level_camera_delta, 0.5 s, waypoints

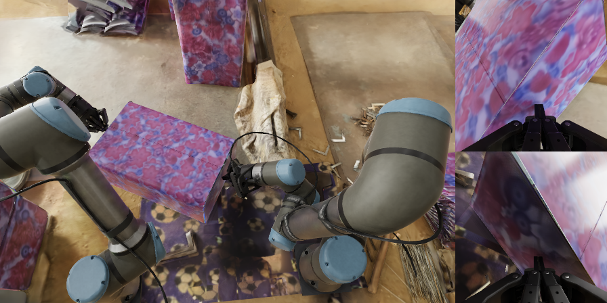R -17 921 406, -65 72 26, -33 -57 75, 0. L -481 903 597, 63 71 -31, -77 53 -35, 0. Camera 1069, -1 87 49, 100 1 0

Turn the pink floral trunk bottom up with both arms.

R500508499500500501500 L502511500499500499501
